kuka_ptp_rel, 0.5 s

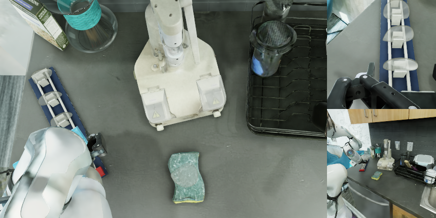R joints 77 19 -43 -132 156 166 35, 509 295 62, 63 40 -67, 52 -85 -2, 87. Camera 323 -10 888, 31 11 -95, 3 -99 -10

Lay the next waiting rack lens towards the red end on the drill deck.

PTP_REL {A1 1.75, A2 1.58, A3 -1.52, A4 -0.16, A5 -0.68, A6 -1.13, A7 2.03}
GRIP(87.3)
